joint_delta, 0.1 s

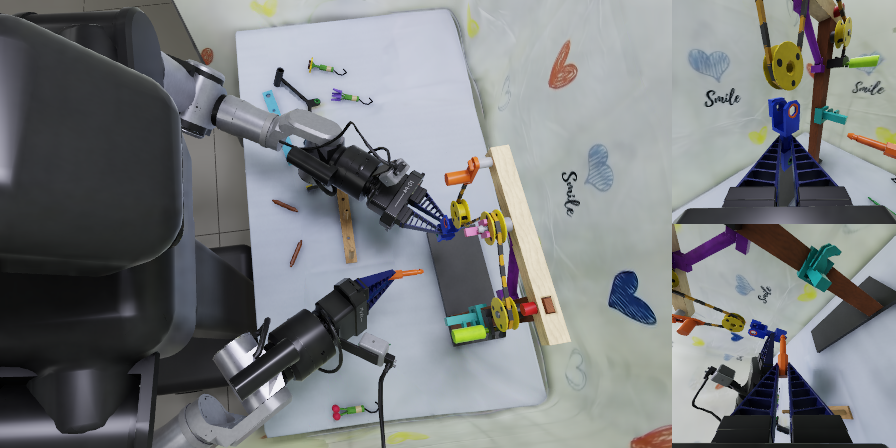R joints 16 -27 25 -138 -11 27 -22, 361 -68 226, 87 44 -24, 0 -48 -88, 14. L joints -11 23 -25 -95 -38 -14 31, 472 11 223, 74 -67 10, -67 -74 0, 16. Camera 254 -169 970, 3 27 -96, 99 -12 0

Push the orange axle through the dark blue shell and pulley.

R461530508527428437551486 L500500500500500500500484
